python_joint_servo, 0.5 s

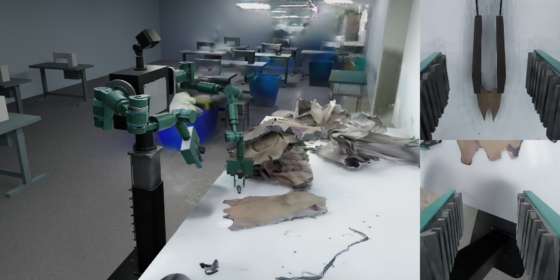R joints -5 39 -1 -115 79 57 69, 365 -222 332, 17 46 -87, 25 -88 -41, 30. L joints 0 89 65 -67 -131 32 12, 443 198 32, -1 0 -100, -94 -34 1, 46. Camera 949 -1676 1015, -32 88 -34, 94 34 0
right.servo_j([-0.094, 0.676, -0.024, -2.005, 1.386, 0.993, 1.201])
right.gripper.move(0.030)
left.servo_j([0.005, 1.561, 1.143, -1.177, -2.286, 0.564, 0.204])
left.gripper.move(0.046)

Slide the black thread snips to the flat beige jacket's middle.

left.servo_j([0.042, 1.561, 1.136, -1.131, -2.286, 0.570, 0.224])
